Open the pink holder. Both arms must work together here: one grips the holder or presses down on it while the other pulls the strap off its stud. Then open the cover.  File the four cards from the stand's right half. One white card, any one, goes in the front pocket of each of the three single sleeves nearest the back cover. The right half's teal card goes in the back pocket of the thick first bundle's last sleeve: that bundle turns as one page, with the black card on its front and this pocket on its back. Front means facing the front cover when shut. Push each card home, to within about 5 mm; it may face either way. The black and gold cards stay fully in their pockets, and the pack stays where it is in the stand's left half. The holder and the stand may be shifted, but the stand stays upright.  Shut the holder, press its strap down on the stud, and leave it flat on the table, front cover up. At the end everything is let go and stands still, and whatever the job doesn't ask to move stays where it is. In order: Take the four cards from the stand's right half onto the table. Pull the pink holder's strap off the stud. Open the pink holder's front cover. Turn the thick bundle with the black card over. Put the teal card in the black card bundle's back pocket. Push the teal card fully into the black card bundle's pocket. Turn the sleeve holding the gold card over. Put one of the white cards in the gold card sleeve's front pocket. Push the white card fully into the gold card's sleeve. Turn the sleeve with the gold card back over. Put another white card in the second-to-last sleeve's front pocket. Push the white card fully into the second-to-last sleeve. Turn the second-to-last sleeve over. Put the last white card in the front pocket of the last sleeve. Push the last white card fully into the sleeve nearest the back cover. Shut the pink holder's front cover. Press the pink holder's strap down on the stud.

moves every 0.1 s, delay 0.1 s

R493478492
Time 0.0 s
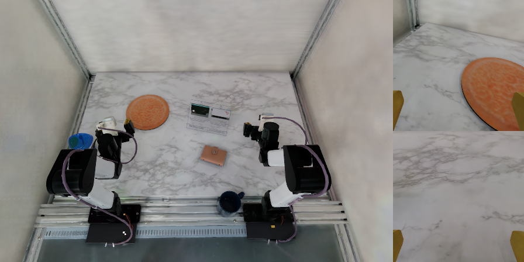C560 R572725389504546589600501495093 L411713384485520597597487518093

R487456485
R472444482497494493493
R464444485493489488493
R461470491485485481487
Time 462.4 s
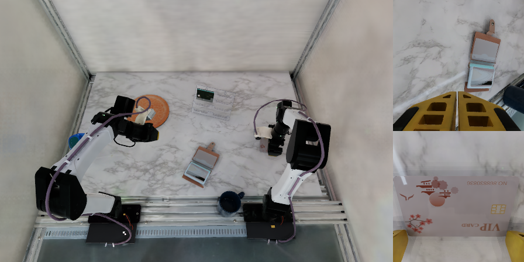C560 R587740368500600499518501598085 L462702357561578517579444474000

R500469502
R500475499
R500479500
R500479502
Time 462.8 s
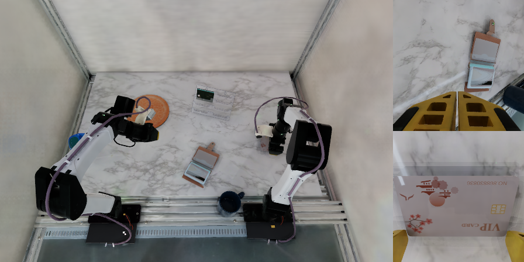C560 R587737368500600498518502598085 L462702357561578517579444474000

R500479502503501499500
R501481502503501499500
R500488501
R500496499
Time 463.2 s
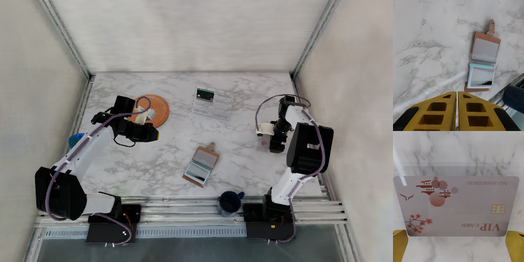C560 R587732368500600501518499598085 L462702357561578517579444474000

hold
hold
hold
hold
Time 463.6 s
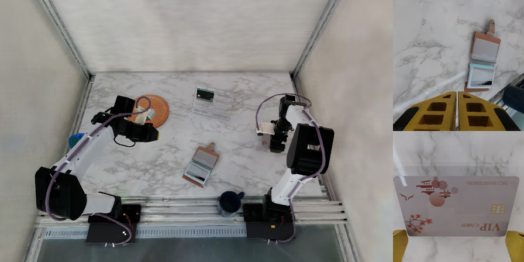C560 R587731368500600501519499598085 L462702357561578517579444474000

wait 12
R479489496499503500500 L514509487497490497500
R459477492499507500500 L527519473494480494500
R445477484497519499500 L538525463493471492500
R441478478497529499500 L540519470495464490500
R447484474495539498500 L541514482496458489500
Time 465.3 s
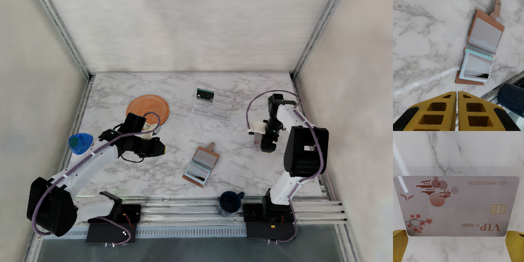C560 R575728367501600499525500597085 L470712343560579516580441489000

R450491470494545498500 L541514487496454488500
R451495468492547498500 L541515488496452487500
R451495467492548497500 L539514489496449486500
R451496467492548497500 L539516491497448485500
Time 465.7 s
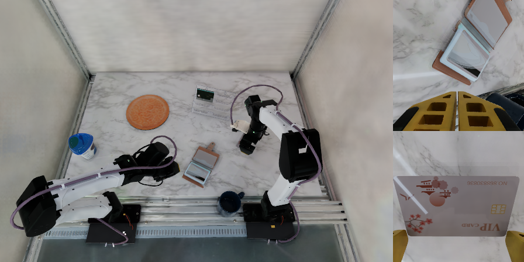C560 R557726361502600495557503582085 L483721328556579526577439518000

R450496467492548498500 L539520491496448485500
R449496469492548499500 L527524503499458486500
R447496471492549499500 L518524516502468487500
R446497473492549499500 L514515526505478487500
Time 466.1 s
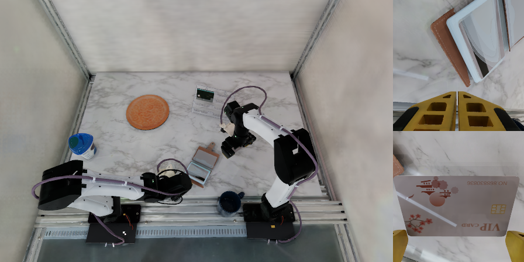C560 R541726353502599490585503553085 L493732319546580539564440548000

R444498473491548499500 L511515522505486490500
R445498473490548499500 L508507518505491492500
R445498473490548498500 L506500515505494494500
R445497474490548498500 L504495512505495495500
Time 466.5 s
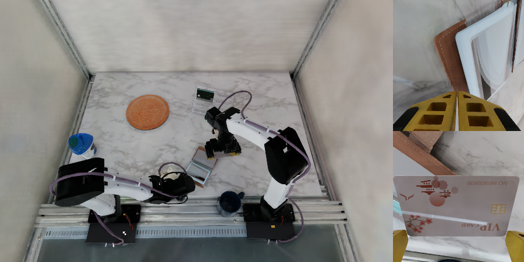C560 R524726346498599485599504514085 L495738323546577545554436554000

R445497473490548498500 L501496510505496497500
R449501476487544499500 L499498510504496499500
R453504479485540501500 L498499509504496500500
R467511487480529505500 L498500508503497500500
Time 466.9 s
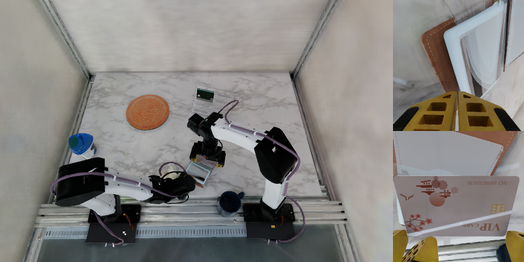C560 R509726338493598479596501473085 L496737324548574547551433554000

R478515492477519509500 L498501505503498500500
R486510496482510509500 L498501503
R490503500489506507500
R490497499495502506500
